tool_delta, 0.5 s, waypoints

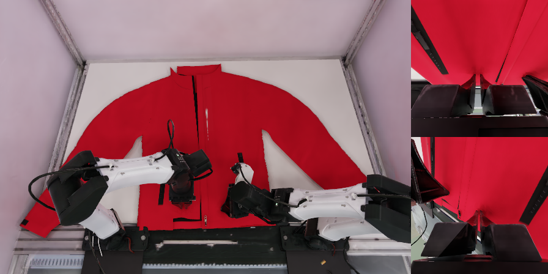R 40 921 264, -55 72 41, 83 47 29, 0. L -96 921 276, 0 100 5, 100 0 0, 7. Camera 954, -2 87 49, 100 3 0

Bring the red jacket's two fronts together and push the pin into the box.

R492510500496497498500 L502510496501501498493
